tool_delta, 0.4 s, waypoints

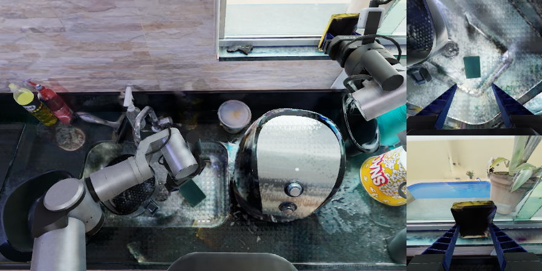R 365 515 571, 0 26 96, 100 0 0, 66. L -76 879 265, 1 100 7, 80 -5 60, 85. Camera 1027, -2 89 45, 100 3 0

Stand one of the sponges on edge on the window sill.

R491503503500500500538 L501496545505504495498
